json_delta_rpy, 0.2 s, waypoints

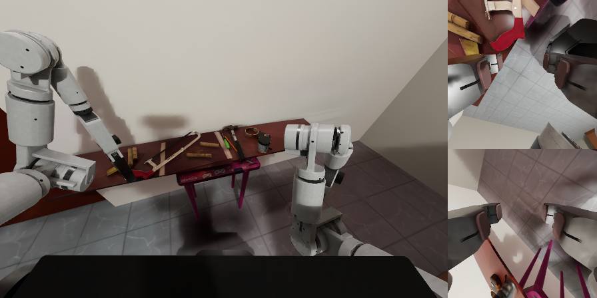R 431 -471 47, 28 -46 -84, -68 52 -51, 101. L 440 433 116, -8 -1 -100, -66 -75 6, 102. Base. Camera 59 0 633, 71 0 -70, 0 -100 0

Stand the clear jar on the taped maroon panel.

{"right": {"position": {"x": 24.1, "y": 30.5, "z": 11.4}, "rotation": {"roll": -8.5, "pitch": 1.1, "yaw": 14.6}}, "left": {"position": {"x": 0.1, "y": -0.2, "z": 0.0}}, "base": {"forward": 0.1, "left": 0.1, "turn_left": 0.0}}
